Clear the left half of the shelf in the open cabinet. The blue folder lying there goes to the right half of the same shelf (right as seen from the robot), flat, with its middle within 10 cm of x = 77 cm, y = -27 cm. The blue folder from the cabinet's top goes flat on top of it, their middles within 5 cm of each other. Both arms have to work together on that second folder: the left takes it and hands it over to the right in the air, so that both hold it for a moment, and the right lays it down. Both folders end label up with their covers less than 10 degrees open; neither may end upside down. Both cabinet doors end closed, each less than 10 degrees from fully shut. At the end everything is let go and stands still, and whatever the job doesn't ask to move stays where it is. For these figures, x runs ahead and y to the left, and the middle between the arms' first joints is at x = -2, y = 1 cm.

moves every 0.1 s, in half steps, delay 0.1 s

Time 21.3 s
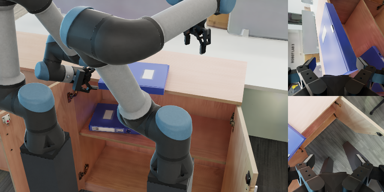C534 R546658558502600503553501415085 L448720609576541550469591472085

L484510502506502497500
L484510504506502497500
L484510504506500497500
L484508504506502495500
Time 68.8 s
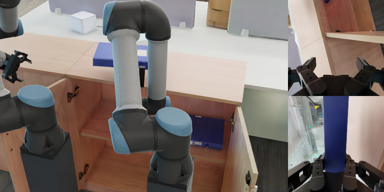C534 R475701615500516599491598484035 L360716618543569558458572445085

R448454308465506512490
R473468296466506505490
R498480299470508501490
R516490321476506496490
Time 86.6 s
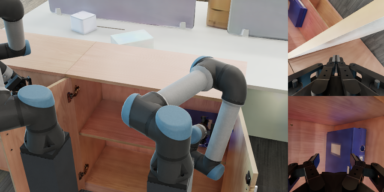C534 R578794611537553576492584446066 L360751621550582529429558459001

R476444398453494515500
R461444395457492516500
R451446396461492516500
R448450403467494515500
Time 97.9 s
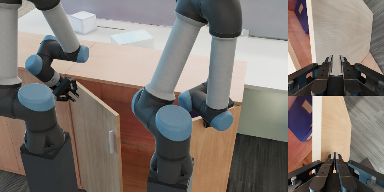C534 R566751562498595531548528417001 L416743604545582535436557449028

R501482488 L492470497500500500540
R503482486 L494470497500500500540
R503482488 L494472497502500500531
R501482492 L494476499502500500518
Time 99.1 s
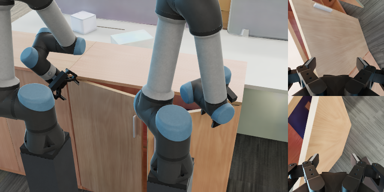C534 R567741558498595531549528418075 L414735603545582536436557449085

R500490496
R500490498
R500492498
R500492498
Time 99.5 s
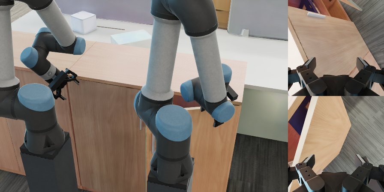C534 R567739558498595531549528418085 L414735603545582536436557449085

R500494498
R500494498
R502494498
R502494498
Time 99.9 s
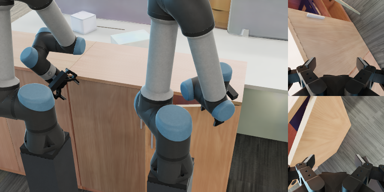C534 R567737557497595531549528418085 L414735603545582536436557449085

R502494498
R500496498
R500496500
R500496500
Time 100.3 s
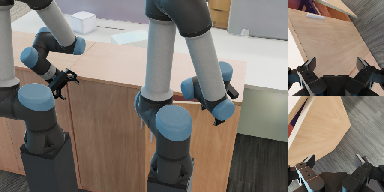C534 R568736557498595531549528418085 L414735603545582536436557449085

R500494500
R500494498
R500494498
R500496498
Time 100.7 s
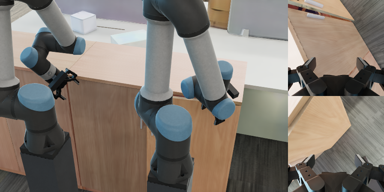C534 R568735557498595531549528418085 L414735603545582536436557449085

R500496500
hold
hold
hold
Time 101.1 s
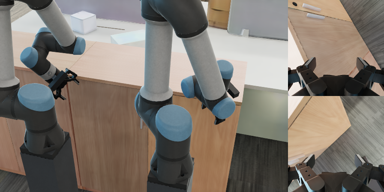C534 R568735557498595531549528418085 L414735603545582536436557449085

hold
hold
hold
hold
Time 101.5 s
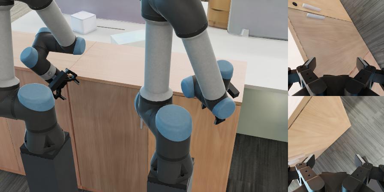C534 R568735557497595531549529418085 L414735603545582536436557449085

hold
hold
hold
hold
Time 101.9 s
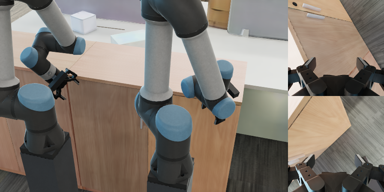C534 R568735557497595531549529418085 L414735603545582536436557449085

hold
hold
hold
hold
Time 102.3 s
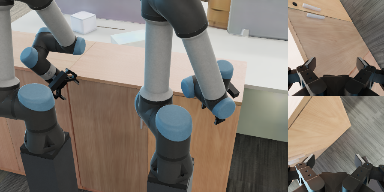C534 R568735557497595531549529418085 L414735603545582536436557449085

done
